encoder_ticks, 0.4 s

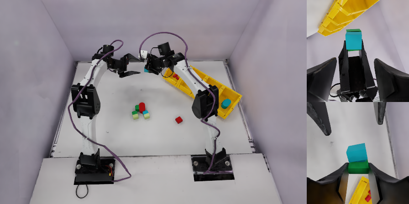R joints 27 130 129 -42 -25 -49, 509 10 199, 40 68 -62, 91 -20 37, 31. L joints -8 130 120 -47 48 -99, 508 83 214, 26 -79 -56, 89 -2 45, 67. Camera -171 6 947, 51 -1 -86, -2 -100 0
2354,3529,3513,1575,1764,1488,31,1952,3522,3419,1512,2597,920,67

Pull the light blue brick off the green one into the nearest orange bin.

2355,3522,3511,1575,1767,1490,0,1916,3558,3404,1602,2581,864,68
